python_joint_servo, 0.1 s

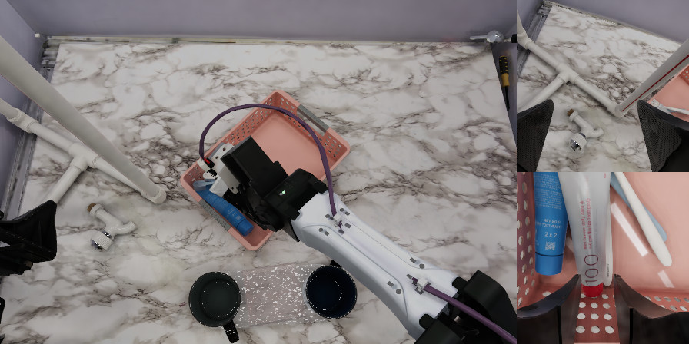R joints 43 115 88 -38 1 -13, 332 -2 62, 30 29 -91, 82 -57 9, 33. L joints 16 32 41 -20 13 -14, 255 335 272, 98 6 -20, 11 -96 27, 86. Camera 148 0 756, 34 1 -94, 2 -100 0
right.servo_j([0.750, 2.009, 1.531, -0.656, 0.011, -0.234])
right.gripper.move(0.033)
left.servo_j([0.287, 0.564, 0.711, -0.341, 0.227, -0.244])
left.gripper.move(0.086)

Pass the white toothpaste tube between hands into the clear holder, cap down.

right.servo_j([0.750, 2.008, 1.529, -0.664, 0.013, -0.232])
right.gripper.move(0.034)
